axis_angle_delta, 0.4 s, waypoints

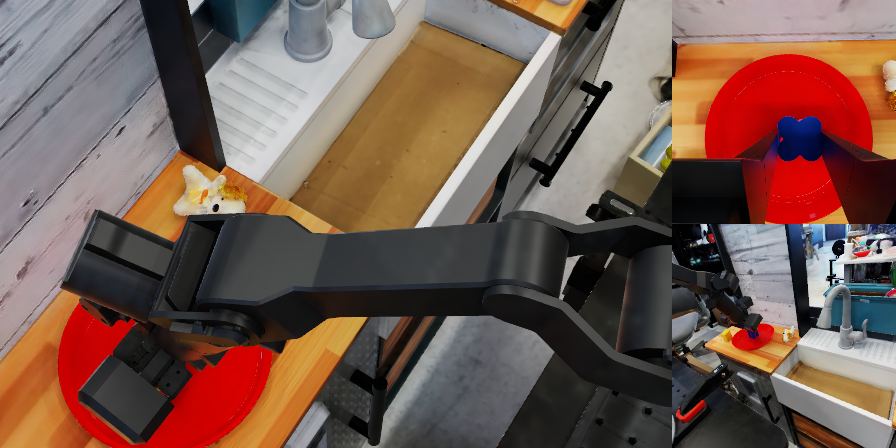R 589 164 51, 43 -1 -90, -2 -100 1, 31. Camera 297 356 856, 26 -39 -88, -84 -55 0

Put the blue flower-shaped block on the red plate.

position: 0.3 0.3 -1.2; rotation: 0.96 -0.29 -0.07 0.1; gripper: 0.0
